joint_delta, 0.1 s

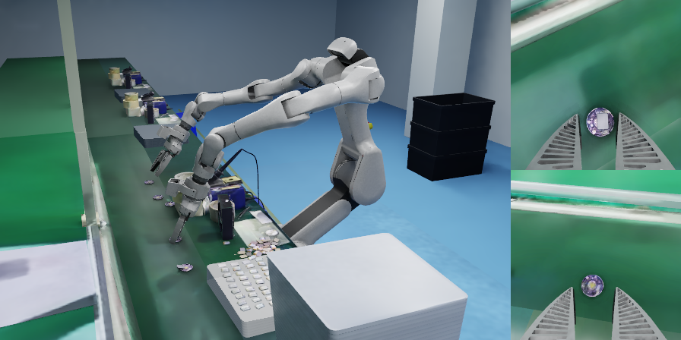R joints -38 -62 -31 -61 45 -41 27, 648 -549 54, 61 8 -79, 14 -99 0, 59. L joints -15 15 119 -51 -114 41 7, 683 65 20, 35 -18 -92, -46 -89 0, 57. Camera 973 1684 865, -32 -88 -34, -94 35 0

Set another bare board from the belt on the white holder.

R515506499505501496500501 L500500500500500500500501
